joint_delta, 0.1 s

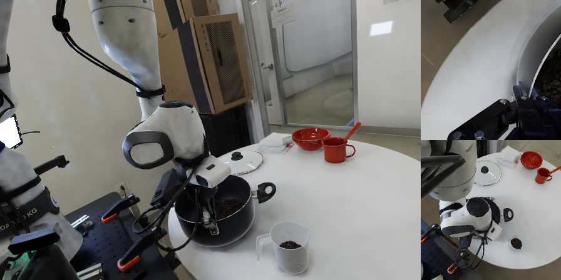R joints -21 34 7 -154 23 190 0, 335 -115 80, 0 0 -100, 61 79 0, 4. Camera 133 -522 474, 51 80 -32, 77 -59 -24

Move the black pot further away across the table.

R532423476468512452504496
